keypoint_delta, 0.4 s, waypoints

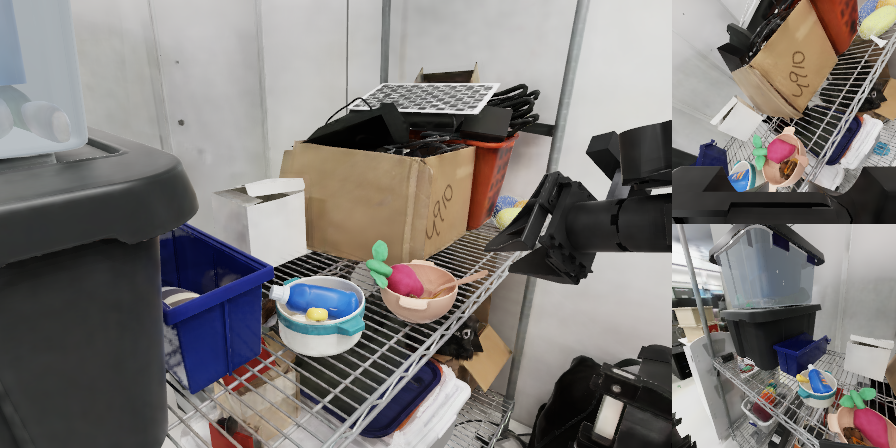R 222 232 478, -42 38 83, 76 64 10, 48. Camera 358, 0 36 93, 100 0 0

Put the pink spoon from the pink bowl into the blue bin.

R505523504503505502507515492
